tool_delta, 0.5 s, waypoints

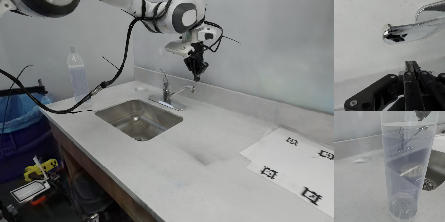R 131 236 806, 16 97 18, -57 -6 82, 0. Camera 404, 0 44 90, 100 0 0

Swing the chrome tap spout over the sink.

R541490533493505528501
